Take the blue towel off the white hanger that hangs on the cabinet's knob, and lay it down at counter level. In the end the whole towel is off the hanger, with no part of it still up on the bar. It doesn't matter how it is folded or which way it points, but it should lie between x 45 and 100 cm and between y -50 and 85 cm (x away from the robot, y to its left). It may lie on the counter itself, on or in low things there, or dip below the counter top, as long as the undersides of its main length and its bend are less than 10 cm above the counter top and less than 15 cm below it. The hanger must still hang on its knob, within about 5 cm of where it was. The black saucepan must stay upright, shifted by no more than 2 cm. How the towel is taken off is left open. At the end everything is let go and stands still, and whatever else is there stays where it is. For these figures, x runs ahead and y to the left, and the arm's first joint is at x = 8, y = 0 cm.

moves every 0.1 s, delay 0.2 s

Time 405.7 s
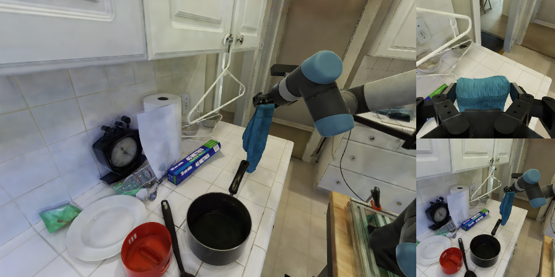C531 R559561416493561579600500509076

R508512507494512500490
R506509506495509500490
R505508509496508500490
R504507512496507500490
R505508514495509500490
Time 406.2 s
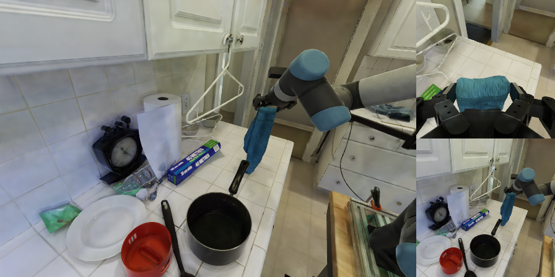C531 R563565418504567574600500495076

R506508514495509500490
R504506510497507500490
R504505511497505500490
R504505512497504501490
R505507516496504501490
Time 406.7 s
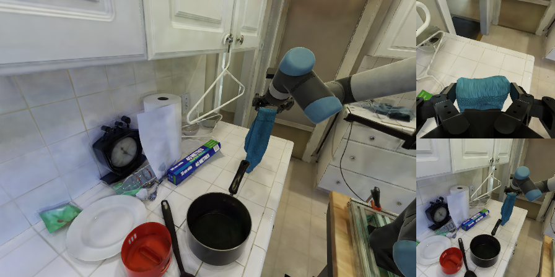C531 R565568423512572569599500483076

R504508515497504501490
R504507515496504500490
R504507515496505500490
R504506513497504500490
R503507513497502501490
